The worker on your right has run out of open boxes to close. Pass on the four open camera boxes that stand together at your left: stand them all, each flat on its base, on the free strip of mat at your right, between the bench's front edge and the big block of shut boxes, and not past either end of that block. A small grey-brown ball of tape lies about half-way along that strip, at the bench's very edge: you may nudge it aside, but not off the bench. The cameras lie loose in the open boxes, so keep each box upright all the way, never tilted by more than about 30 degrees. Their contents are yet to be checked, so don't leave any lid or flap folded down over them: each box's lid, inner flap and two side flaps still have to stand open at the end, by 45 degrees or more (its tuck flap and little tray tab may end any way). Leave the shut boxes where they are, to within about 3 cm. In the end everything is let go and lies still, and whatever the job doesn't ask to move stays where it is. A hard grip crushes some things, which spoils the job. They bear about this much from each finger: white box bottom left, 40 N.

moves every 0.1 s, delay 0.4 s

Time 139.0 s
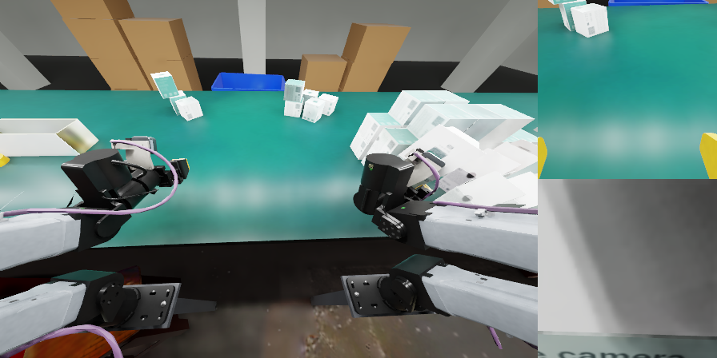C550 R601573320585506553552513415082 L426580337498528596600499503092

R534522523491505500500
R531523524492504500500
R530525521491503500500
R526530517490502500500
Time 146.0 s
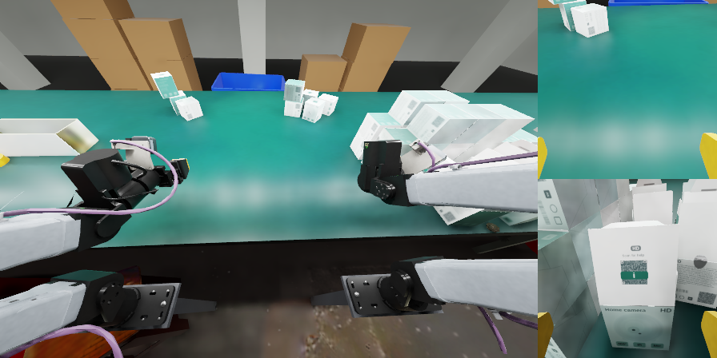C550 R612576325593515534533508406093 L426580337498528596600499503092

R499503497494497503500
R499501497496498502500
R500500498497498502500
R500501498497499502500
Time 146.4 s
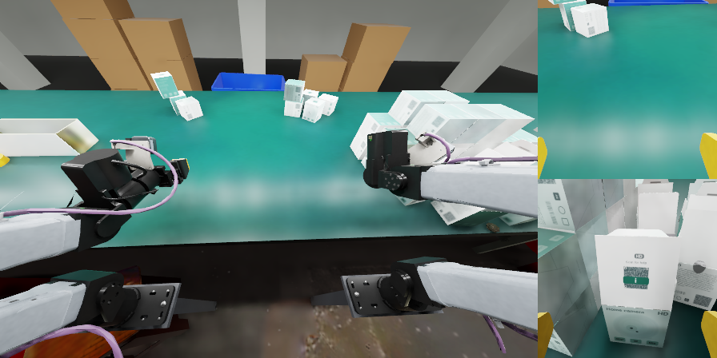C550 R611574325591520536536503407093 L426580337498528596600499503092

R500501498497499501500
hold
hold
hold
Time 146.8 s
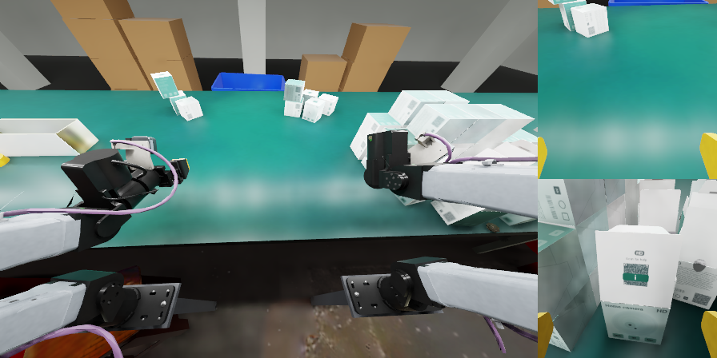C550 R611574325590522537537501407093 L426580337498528596600499503092

hold
hold
hold
hold
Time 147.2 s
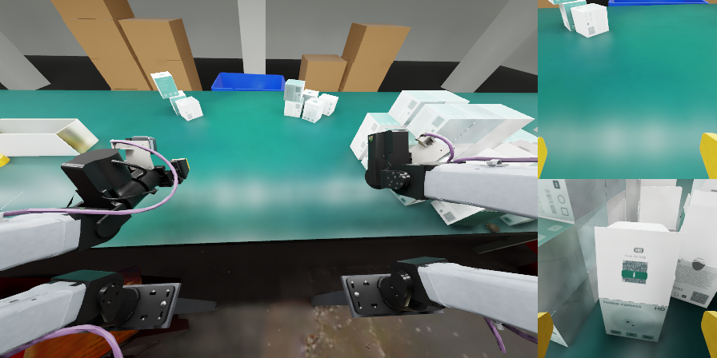C550 R611575324590524537538499407093 L426580337498528596600499503092

hold
hold
hold
hold
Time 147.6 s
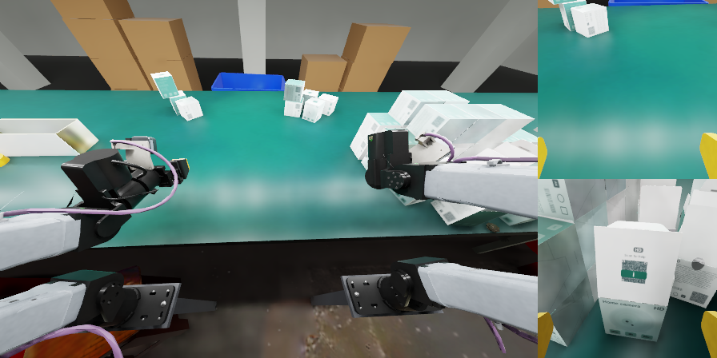C550 R611575324590524537538499407093 L426580337498528596600499503092

hold
hold
hold
hold
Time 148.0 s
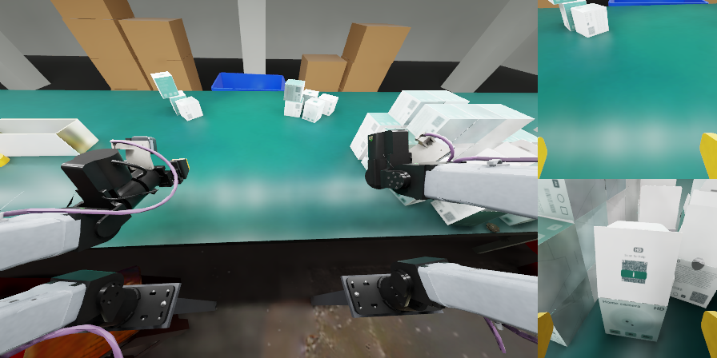C550 R611575324590524537538499407093 L426580337498528596600499503092

hold
hold
hold
hold
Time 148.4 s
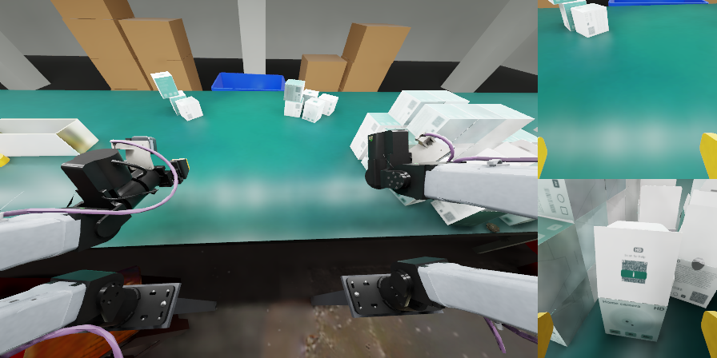C550 R611575324590524537538499407093 L426580337498528596600499503092

done
